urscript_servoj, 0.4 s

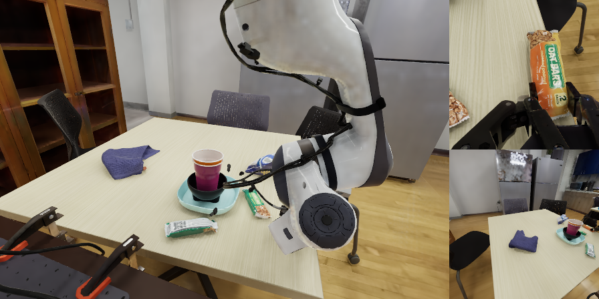R joints -42 55 -4 -104 121 141 24, 513 -422 22, 77 -5 -64, -7 -100 0, 36. Camera 1 -341 440, 86 27 -43, 32 -95 4
servoj([-0.7413, 0.9656, -0.0701, -1.8069, 2.1182, 2.4645, 0.4166])
rq_move(151)

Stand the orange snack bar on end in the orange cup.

servoj([-0.6381, 0.7330, -0.0553, -1.9413, 1.8519, 2.7378, 0.6292])
rq_move(255)
